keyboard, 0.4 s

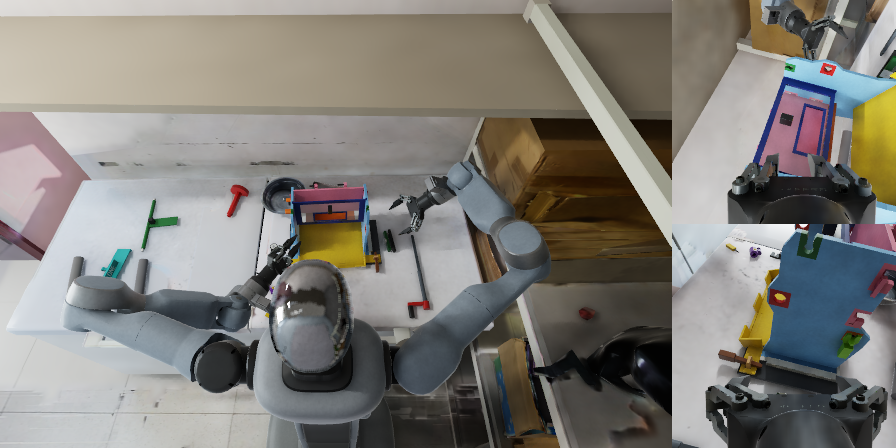R 199 1036 709, -64 76 -5, -24 -13 96, 102. L -136 978 598, 57 -6 82, 24 97 -10, 36. Camera 1177, -1 83 56, 100 1 0

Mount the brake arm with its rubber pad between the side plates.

R> d15 f53 w3 k5 e4 l3 L> a49 f17 w5 k6 q5 l6
